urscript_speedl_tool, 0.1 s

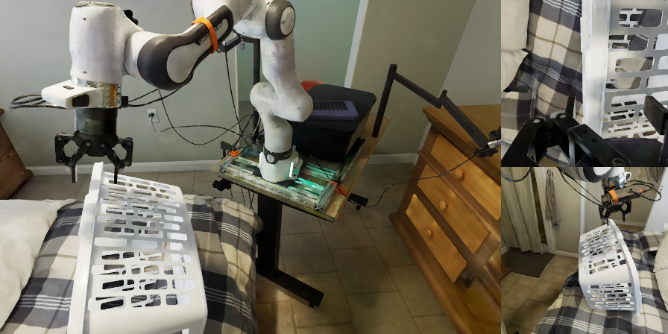R -336 399 501, -20 95 -25, 91 28 30, 71. Camera 900, 0 59 81, 100 0 0

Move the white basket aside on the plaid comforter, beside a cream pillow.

speedl(in_tool([-0.020, -0.006, 0.119, 0.00, 0.00, 0.00]), a=5)
rq_move(39)
